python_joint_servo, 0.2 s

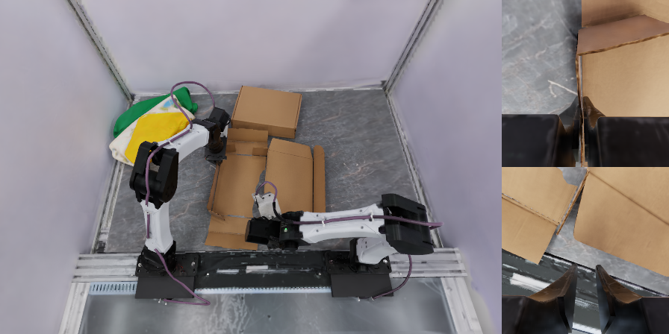R joints 83 85 51 -42 25 57, 77 -40 70, 44 17 -88, 38 -93 1, 22. L joints -22 117 84 -42 -5 -15, 376 155 37, 25 -2 -97, -12 -99 -1, 2. Camera -163 -2 982, 48 3 -88, -1 -100 -4
right.servo_j([1.442, 1.485, 0.887, -0.730, 0.435, 1.003])
right.gripper.move(0.022)
left.servo_j([-0.390, 2.039, 1.458, -0.740, -0.081, -0.267])
left.gripper.move(0.002)

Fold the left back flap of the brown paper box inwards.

right.servo_j([1.465, 1.524, 0.919, -0.710, 0.494, 1.043])
left.gripper.move(0.000)
